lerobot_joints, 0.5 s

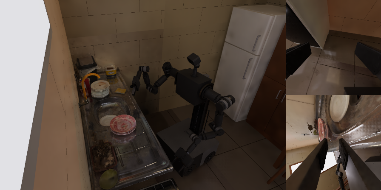R joints 154 -94 89 99 33 -108 -101, 602 -271 131, 64 57 -51, -38 -34 -86, 21. L joints -78 -90 106 -101 20 45 -23, 563 396 -287, 73 0 -68, 0 -100 0, 86. Torso joints 502. Base. Head -12 30. Camera 1347 1091 1175, -44 -70 -56, -85 53 0
{"right_j1.pos": 154.5, "right_j2.pos": -94.3, "right_j3.pos": 88.8, "right_j4.pos": 99.2, "right_j5.pos": 32.7, "right_j6.pos": -107.6, "right_j7.pos": -100.7, "right_grip.pos": 25, "left_j1.pos": -77.9, "left_j2.pos": -90.0, "left_j3.pos": 106.3, "left_j4.pos": -101.2, "left_j5.pos": 19.9, "left_j6.pos": 45.0, "left_j7.pos": -22.8, "left_grip.pos": 100, "t1.pos": 502.4, "forward.pos": 0.0, "left.pos": 0.0, "turn_left.pos": 0.0, "pan.pos": -11.9, "tilt.pos": 30.0}

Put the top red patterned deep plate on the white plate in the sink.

{"right_j1.pos": 154.5, "right_j2.pos": -94.3, "right_j3.pos": 88.8, "right_j4.pos": 99.2, "right_j5.pos": 32.7, "right_j6.pos": -107.6, "right_j7.pos": -100.7, "right_grip.pos": 23, "left_j1.pos": -77.9, "left_j2.pos": -90.0, "left_j3.pos": 106.3, "left_j4.pos": -101.2, "left_j5.pos": 19.9, "left_j6.pos": 45.0, "left_j7.pos": -22.8, "left_grip.pos": 100, "t1.pos": 502.4, "forward.pos": 22.4, "left.pos": 10.1, "turn_left.pos": 1.3, "pan.pos": -11.9, "tilt.pos": 30.0}
